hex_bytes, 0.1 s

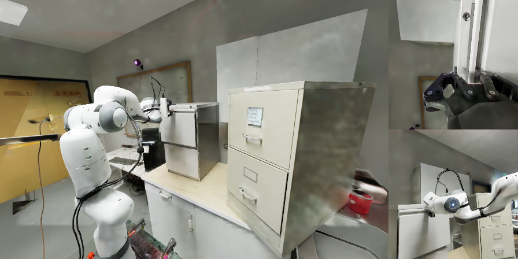R -167 74 1139, 66 4 75, -1 100 -4, 50. Camera 734, -1 23 97, 100 5 0

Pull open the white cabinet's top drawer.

7FF8567FF7F27FD8069F4
